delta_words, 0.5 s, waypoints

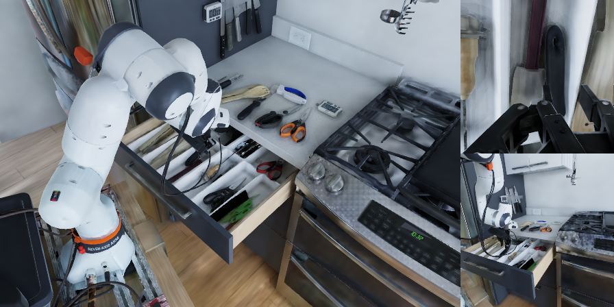R -121 945 986, -17 96 24, -73 -29 62, 36. Camera 873, 0 71 71, 100 0 0

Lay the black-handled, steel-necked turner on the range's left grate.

R right 7 down 34 away 11 tipaway 5 cw 2 tipright 6 open 1
